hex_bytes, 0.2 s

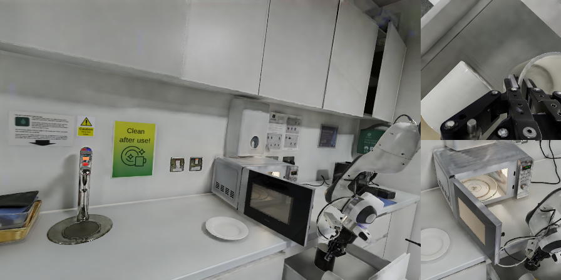R 596 556 876, -39 92 11, 26 -1 97, 9. Camera 474, 1 9 100, 99 -11 0

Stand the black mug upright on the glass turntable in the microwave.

7A58447CD8D482D7D2FFD
